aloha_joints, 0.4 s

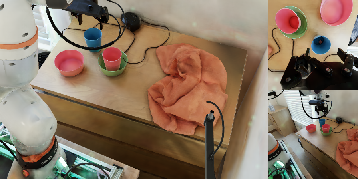R joints -22 13 33 -128 -11 140 11, 532 111 131, 0 0 -100, -14 99 0, 88. Camera -303 -469 1059, 54 25 -80, 42 -91 0
[-0.376, 0.229, 0.580, -2.237, -0.196, 2.446, 0.194, 1.00]

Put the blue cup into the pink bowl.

[-0.365, 0.279, 0.559, -2.248, -0.244, 2.502, 0.224, 1.00]
